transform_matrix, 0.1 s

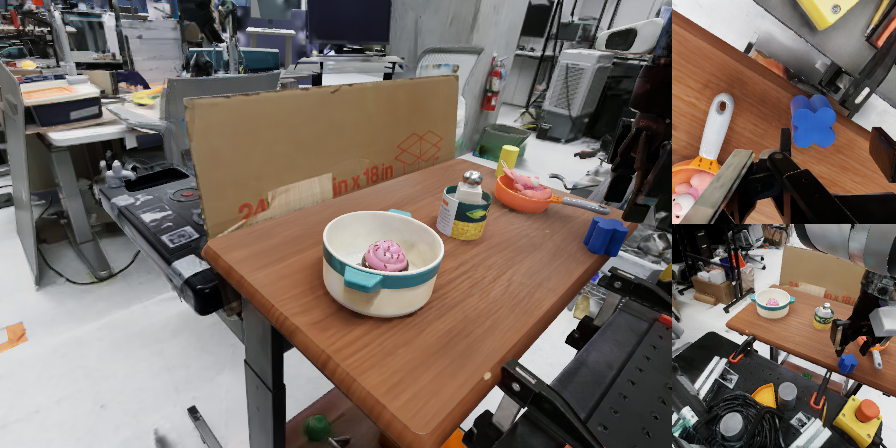R 392 -143 71, -2 2 -100, -62 78 3, 61. Camera 268 428 264, 68 -55 -48, -60 -79 6
matrix: -0.782 -0.623 -0.018 0.392 -0.623 0.782 0.021 -0.143 0.001 0.028 -1.000 0.071; gripper: 0.061

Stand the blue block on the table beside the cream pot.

matrix: -0.772 -0.636 -0.003 0.396 -0.636 0.772 -0.002 -0.148 0.004 0.001 -1.000 0.072; gripper: 0.060
